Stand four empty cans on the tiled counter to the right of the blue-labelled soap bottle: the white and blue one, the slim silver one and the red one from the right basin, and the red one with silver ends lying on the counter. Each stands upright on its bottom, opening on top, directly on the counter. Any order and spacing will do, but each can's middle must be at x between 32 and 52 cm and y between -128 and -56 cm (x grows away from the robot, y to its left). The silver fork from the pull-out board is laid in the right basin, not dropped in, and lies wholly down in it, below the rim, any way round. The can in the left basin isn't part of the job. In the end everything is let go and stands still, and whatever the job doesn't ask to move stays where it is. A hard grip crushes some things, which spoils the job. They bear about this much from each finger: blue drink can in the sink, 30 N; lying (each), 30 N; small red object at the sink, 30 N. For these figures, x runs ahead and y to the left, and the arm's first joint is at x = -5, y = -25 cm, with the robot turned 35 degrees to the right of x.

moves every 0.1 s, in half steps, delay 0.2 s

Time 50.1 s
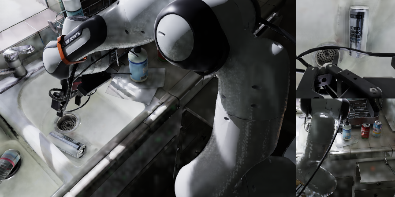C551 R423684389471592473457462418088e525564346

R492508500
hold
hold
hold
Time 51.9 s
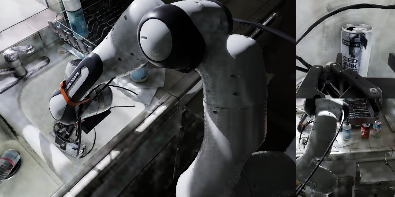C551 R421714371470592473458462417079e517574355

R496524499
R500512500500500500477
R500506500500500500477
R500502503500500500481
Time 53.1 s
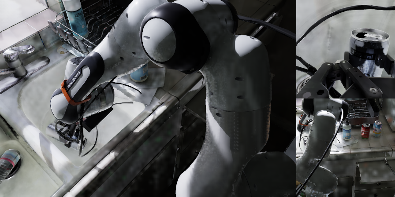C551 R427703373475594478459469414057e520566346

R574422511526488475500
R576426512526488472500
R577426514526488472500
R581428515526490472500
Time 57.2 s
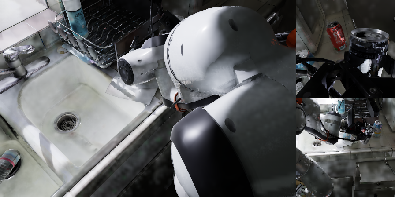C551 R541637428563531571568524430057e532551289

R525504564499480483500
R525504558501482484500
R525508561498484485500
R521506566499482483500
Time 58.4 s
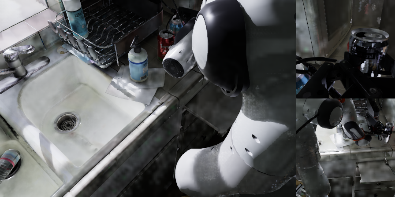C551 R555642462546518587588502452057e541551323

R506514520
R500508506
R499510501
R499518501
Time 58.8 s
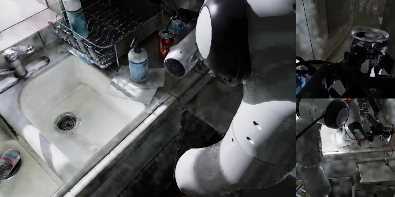C551 R556645466546518587588501453057e543553327

R497518503
R499514501
R499514501
R499516501
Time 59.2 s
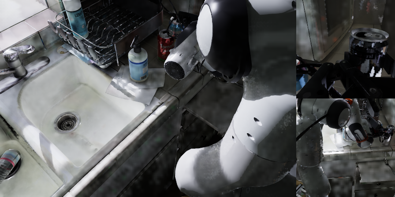C551 R556648466546518587588500453057e543553329

R499516499
R499516499
R500514497
R501514499
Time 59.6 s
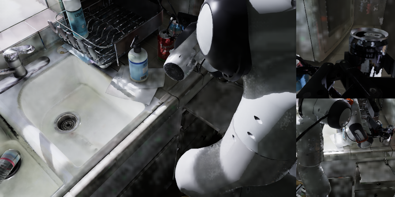C551 R556648466546517587588501453057e544553330

R501514499
R501512499
R501512499
R501510499
R501510499
R501510499
R501508499
R501508499
R501506499
R500506500
R500506500
R500506500
R500504500
hold
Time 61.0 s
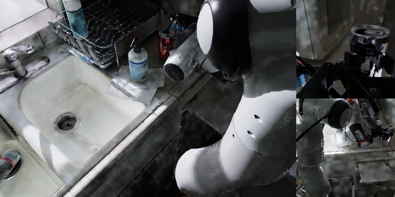C551 R556649466546518587588501453057e544554330

hold
R500502500500498500531
R500500500500498500531
R494486489500500500528
R485466478503500500518
R479462461500500500508
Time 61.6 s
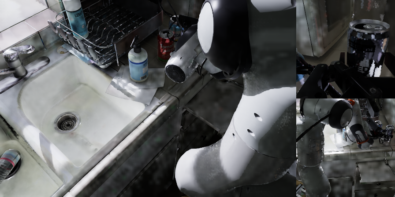C551 R556650465546518587588501453079e543553328

R482460454
R487464458497508506500
R491468459495516514500
R497478462491522519500
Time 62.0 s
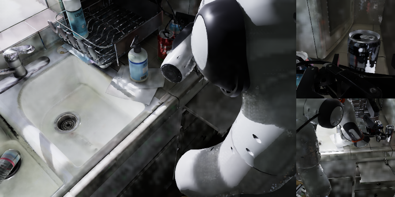C551 R553643457547520586587503452088e540551319

R500478462490524523500
R505484462488526525500
R505486462488526525500
R511492461490526523500
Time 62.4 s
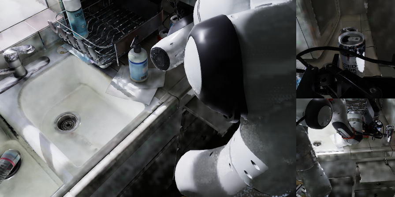C551 R553640450556534575576513437088e537549310

R514496461491526524500
R518502462490526526500
R518504465490524526500
R521508471490524526500
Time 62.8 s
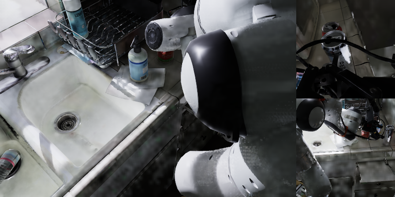C551 R556640441562553558556522420088e536549304

R522512474491524527500
R525514479491526527500
R523514481491524527500
R523516486490524526500
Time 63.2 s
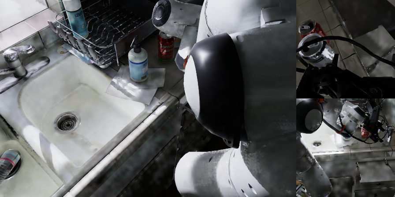C551 R561643436560566545538526411088e537549303

R524518489491524527500
R525518493491524527500
R524518495491524527500
R525518496491524527500
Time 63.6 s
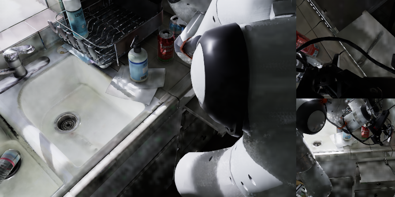C551 R566648434552580530515526405088e540549306

R523518499491522527500
R524516500493522529500
R524516500493522529500
R523516505491522530500
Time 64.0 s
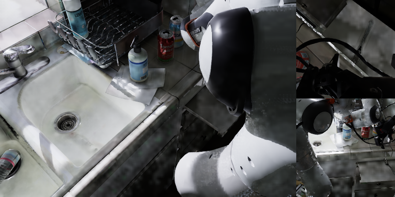C551 R572652433538591517492522403088e543549312

R524516506491522530500
R524514509491522530500
R523514508493520529500
R520512508493518526500
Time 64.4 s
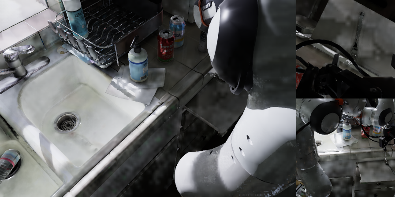C551 R577657434519598506471512405088e546551319

R519510506494514521500
R513506507496510516500
R510504507499504510500
R510502504499502504500
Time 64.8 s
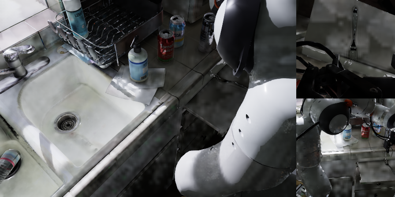C551 R581660435504600501459502409088e550552325

R510504504499502504500
R510504504
R510504504499502504500
R507500504
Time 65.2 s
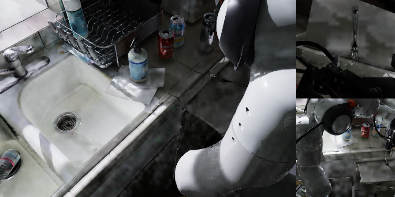C551 R583661436501600500458500409088e551553328

R503498503
R500496500
R499496499
R499496499
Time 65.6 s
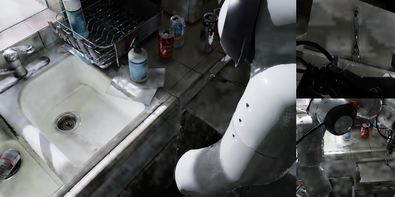C551 R585662437500600500457499410088e552554329

R499496499
R499496499
hold
hold
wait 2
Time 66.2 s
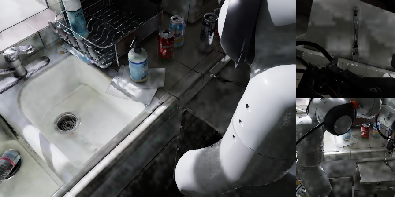C551 R584662437500600500457499410088e552554330

hold
R500528500500500500460
R500558500500500500460
R500580503503500500460
R502578504503498500467
R499568501500498500477
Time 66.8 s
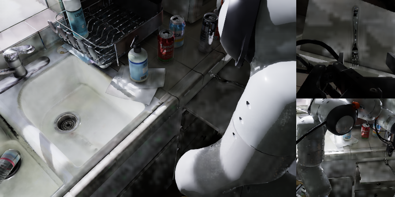C551 R584671436499600500457499410064e552555332

R500542503500500500487
R500546506
R499556501
R500570500
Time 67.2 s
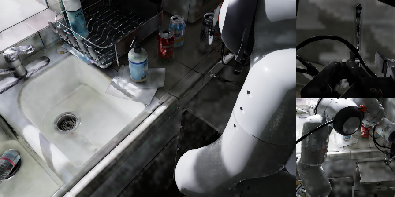C551 R584682436499600500458500409041e554558338

R502568504
R502556504501498499500
R500546503
R502536504
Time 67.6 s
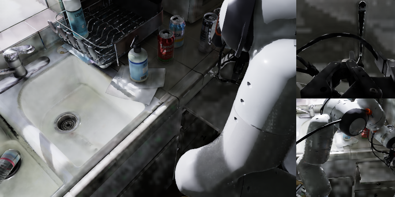C551 R584696436499600500458499409041e556561344

R502514504500500500460
R500506503500500500460
R501504501500500500463
R501506501500500500474
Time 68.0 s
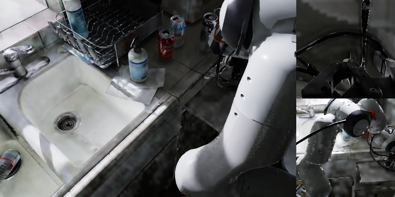C551 R584700436499600500459500409027e557563347

R501502501500500500484
R499502501500500500494
R511492491
R523482481
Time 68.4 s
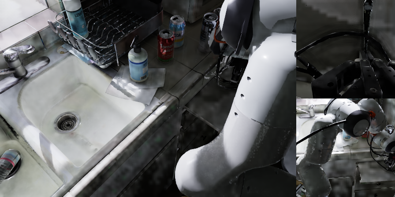C551 R584700436499600500458500409004e557563346

R537462463
R538452456
R513442450500496500497
R491436448500494500497
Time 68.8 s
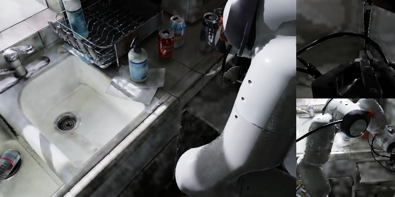C551 R590694430499600500458500409004e556559340

R458430442500488500497
R442426439500482500497
R432436443499476499497
R433446449500474497497
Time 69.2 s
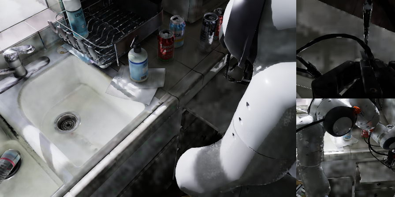C551 R584680419499600500467500406004e551553325

R462474473500486500497
R490494491
R509506502
R504502504
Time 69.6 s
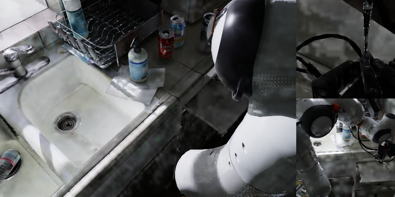C551 R575673412499600500477500403004e546549312

hold
hold
hold
hold
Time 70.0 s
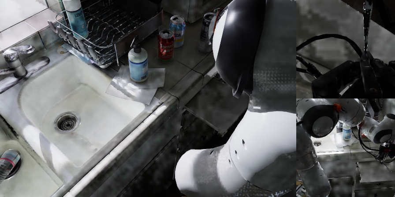C551 R576673413499600500478500403004e546549312

R477488487500492500497
R452474472501484499497
R459476476501488499497
R462480476500488500497
R459486479499484499497
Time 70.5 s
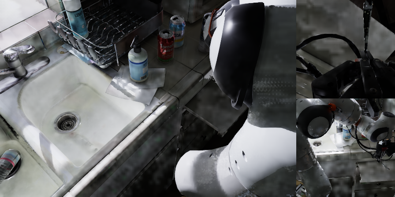C551 R568669409500600501485501401004e544549306

R438474470500482500497
R456478474501488499497
R462484476500488500497
R452488481500484500497
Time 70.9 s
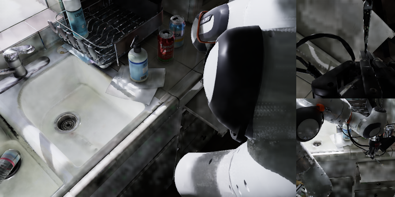C551 R559665403500600501498501400004e541549296

R432478473500480500497
R457482476500486500497
R459488479500488500497
R450490481500484500497
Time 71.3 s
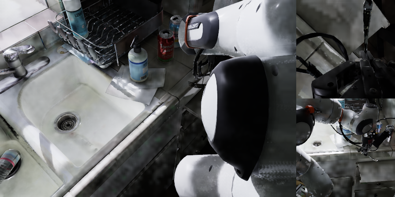C551 R549662399500600501509500400004e540550289

R428484472500480500497
R454486476500488500497
R460492482500488500497
R448494482500484500497
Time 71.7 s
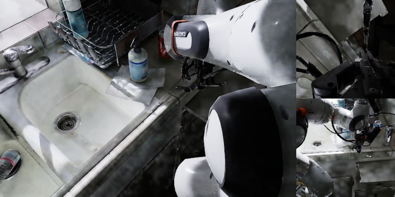C551 R537659395500600500520500402004e540551282

R428490475500480500497
R452490481501488499497
R457494485500488500497
R447498484500484500497
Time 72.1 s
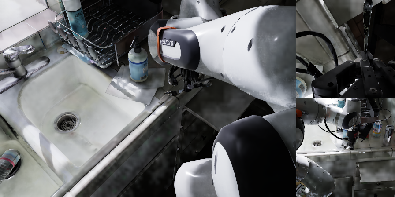C551 R526658391500600501532501405004e541553278

R428496478500482500497
R453494484501488499497
R456496486500488500497
R446500485499484499497
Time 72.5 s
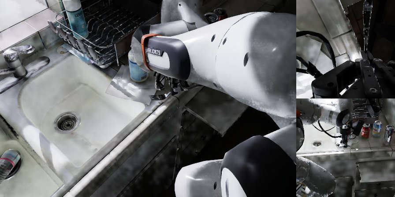C551 R515657387500600501542501409004e543553277

R426500480499480499497
R451500488500488500497
R456502492500488500497
R446506488500484500497
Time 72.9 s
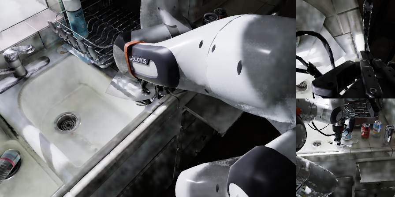C551 R503657384501600500553500415004e544553277

R423506483500482500497
R450504492500488500497
R455506496500488500497
R442510493500484500497
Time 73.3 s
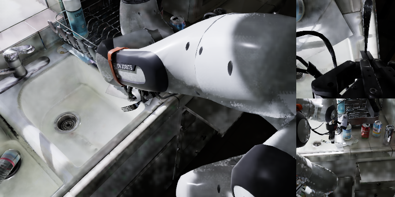C551 R491658381501600500562500422004e544552281

R423512486500480500497
R450508492500488500497
R456510498500488500497
R443514497500484500497
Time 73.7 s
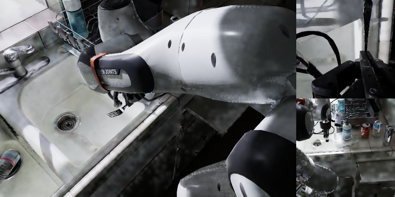C551 R479660379501600500571499430004e542551286

R425520493500482500497
R452514499500488500497
R456516500500488500497
R445518498503484500497
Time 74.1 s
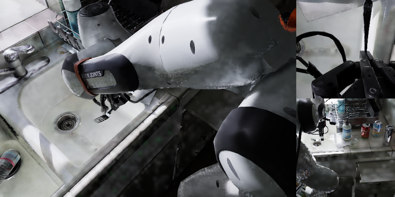C551 R468663377500600499579499438004e538550294

R428528496500480500497
R453520501500488500497
R458520507500488500497
R448526506503484500497
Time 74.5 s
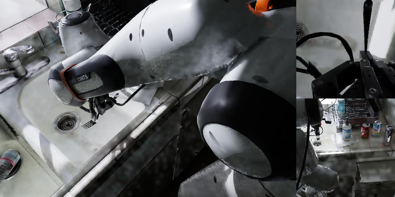C551 R457667376500600499585499448004e534549302

R431538502500480500497
R454528506500488500497
R461526510500488500497
R455534510503484500497
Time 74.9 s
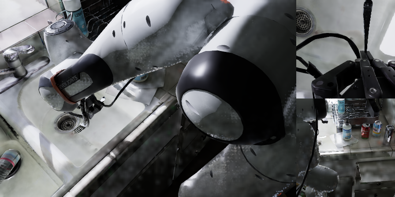C551 R446673377500600499591499458004e529551313

R441552511500480500497
R459538512500488500497
R468534517500488500497
R467540518501484501497
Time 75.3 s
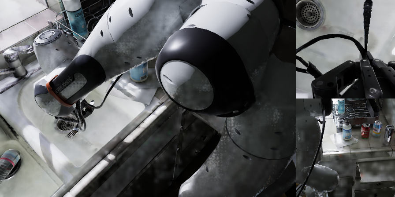C551 R437682378500600499595499469004e523555324

R456562522499482501497
R470546521500488500497
R481538523503490500497
R485544525503490500497
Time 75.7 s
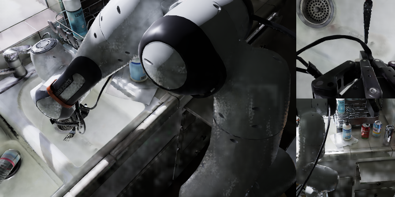C551 R430692382500600498598499480004e517560335

R480568531499488501497
R483550528499492501497
R493540529
R501542528503496500497
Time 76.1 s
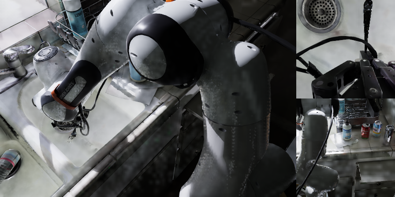C551 R428702387500600498599500487004e513567344

R503566535
R500552530
R504534525
R506526520
